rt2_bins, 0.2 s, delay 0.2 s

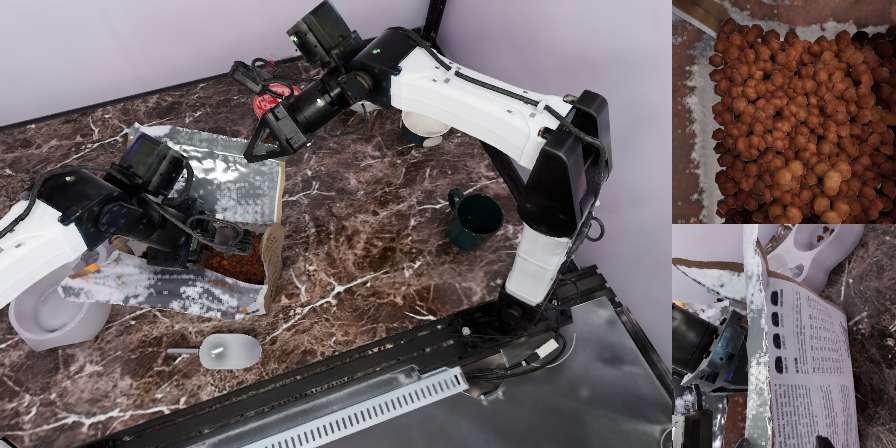R 321 -47 260, -4 85 -52, 65 -38 -66, 31. L 249 67 151, 4 -36 -93, -87 44 -20, 29. Camera -72 -34 790, 41 -15 -90, -32 -95 1

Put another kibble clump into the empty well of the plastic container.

0 128 128 128 128 128 128 170 128 128 126 127 127 128 191
